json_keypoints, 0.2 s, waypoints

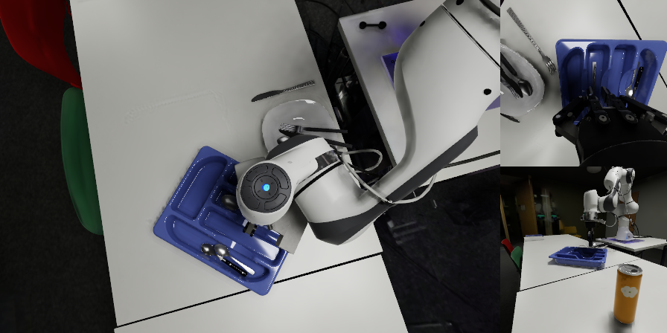R 585 233 95, -1 3 -100, 68 73 2, 23. Camera 626 272 817, -7 -21 -97, -96 26 1
{"arm": {"points": [585.7, 229.5, 214.7, 570.0, 217.5, 94.3, 599.5, 249.1, 95.1]}}

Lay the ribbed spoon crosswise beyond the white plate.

{"arm": {"points": [601.7, 234.9, 189.7, 586.7, 218.9, 69.8, 616.3, 249.5, 69.6]}}
